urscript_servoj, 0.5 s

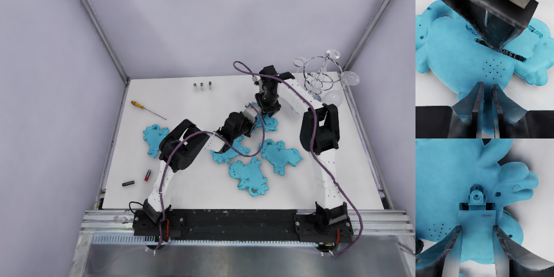R joints 19 137 121 -59 1 1, 466 -136 46, 24 9 -97, 32 -95 -1, 28. L joints -42 126 66 44 3 1, 426 -80 45, 68 -67 -29, -70 -71 0, 8. Camera -152 50 934, 48 8 -87, 4 -100 -6
servoj([0.3366, 2.3839, 2.1089, -1.0218, 0.0111, 0.0228]) # right
rq_move(173) # right
servoj([-0.7266, 2.2057, 1.1530, 0.7603, 0.0533, 0.0238]) # left
rq_move(231) # left

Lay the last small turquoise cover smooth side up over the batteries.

servoj([0.3383, 2.4194, 2.1075, -1.0209, 0.0174, 0.0319]) # right
rq_move(255) # right
servoj([-0.7265, 2.2283, 1.1489, 0.6952, 0.0513, 0.0269]) # left
rq_move(229) # left
